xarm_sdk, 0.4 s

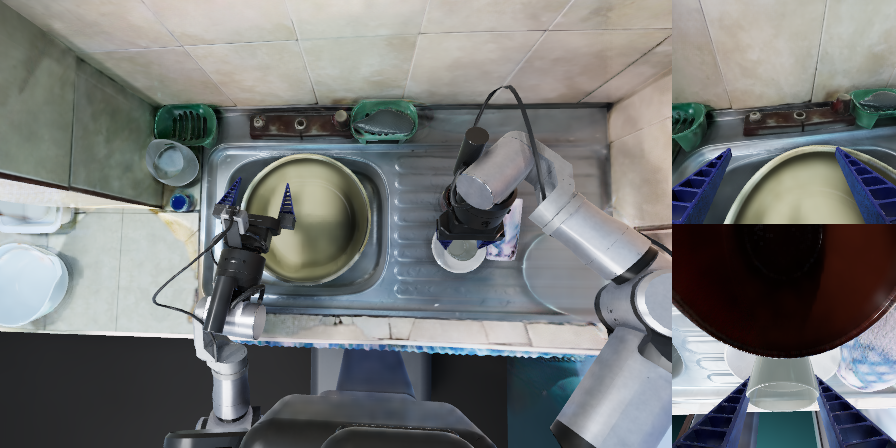R 320 -201 60, -34 -1 -94, 0 -100 1, 62. L 443 226 125, 96 -13 -25, -13 -99 0, 103. Camera 303 4 896, 7 8 -99, 2 -100 -8
right.set_servo_cartesian([319.9, -200.8, 60.5, 179.7, 19.8, -0.1])
right.set_gripper_position(506)
left.set_servo_cartesian([443.1, 225.6, 125.5, 179.1, -75.8, -6.6])
left.set_gripper_position(850)

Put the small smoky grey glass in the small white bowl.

right.set_servo_cartesian([320.6, -199.5, 56.7, 179.8, 19.8, -0.1])
right.set_gripper_position(664)
